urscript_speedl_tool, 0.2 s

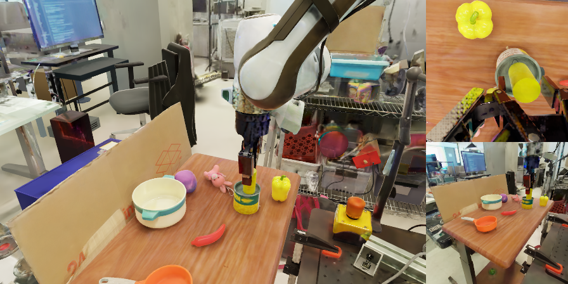R 85 390 587, 1 100 0, -30 0 -95, 47. Camera 486, 0 46 89, 100 0 0

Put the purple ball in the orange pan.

speedl(in_tool([0.003, 0.002, -0.002, 0.00, 0.00, 0.00]), a=5)
rq_move(94)
